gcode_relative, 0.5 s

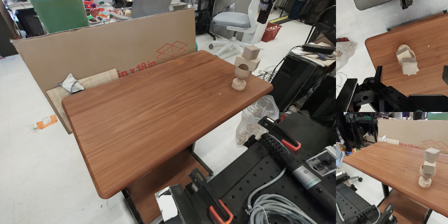R 463 -166 205, -1 -1 -100, 25 97 -1, 87. Camera 256 276 321, 59 -40 -70, -55 -83 1

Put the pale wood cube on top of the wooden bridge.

G91 G1 X0.4 Y0.1 Z-0.2 A0.0 B0.0 C0.0 S87.8
